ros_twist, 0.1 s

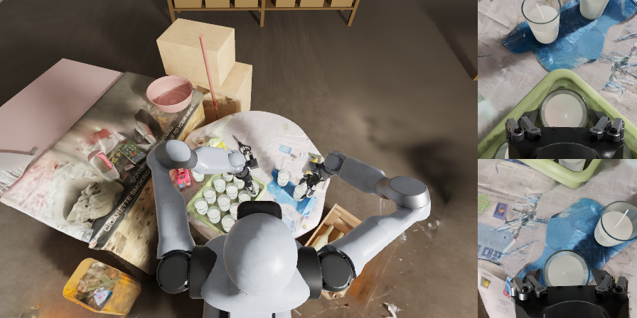R 470 -282 76, 1 35 -94, 100 -3 0, 82. L 499 -36 70, 6 -34 -94, -99 -17 0, 82. Camera -136 38 1261, 57 0 -82, 0 -100 -1

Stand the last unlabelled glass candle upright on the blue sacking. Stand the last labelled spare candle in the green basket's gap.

right_twist: {linear: {x: 0.005, y: 0.004, z: 0.099}, angular: {x: 0.01, y: -0.02, z: 0.00}}
right_gripper: {position: 0.083}
left_twist: {linear: {x: 0.008, y: -0.004, z: 0.096}, angular: {x: 0.00, y: 0.00, z: 0.00}}
left_gripper: {position: 0.083}
